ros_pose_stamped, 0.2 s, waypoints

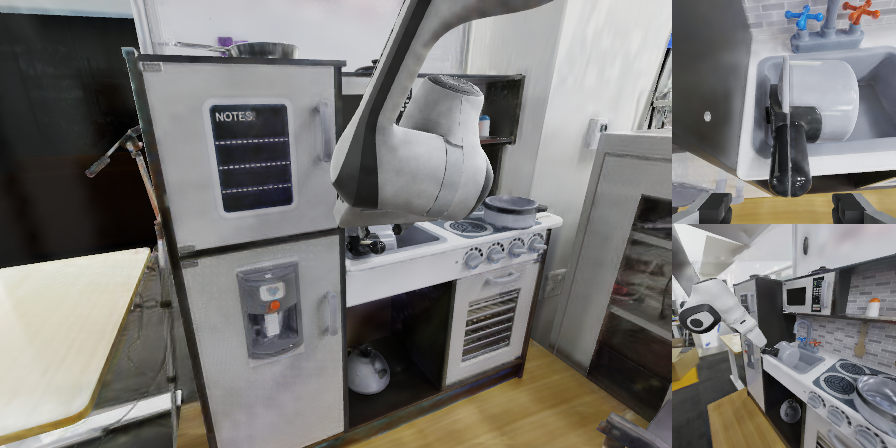R 560 -31 81, 55 -7 -84, -22 -97 -7, 56. Camera 120 332 290, 81 -49 -33, -52 -85 -3
pose: {position: {x: 0.5602, y: -0.0307, z: 0.0807}, orientation: {x: 0.951, y: -0.116, z: 0.287, w: 0.001}}
gripper: {position: 0.0556}

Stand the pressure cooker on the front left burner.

pose: {position: {x: 0.5576, y: -0.0355, z: 0.0825}, orientation: {x: 0.948, y: -0.127, z: 0.291, w: 0.004}}
gripper: {position: 0.0579}
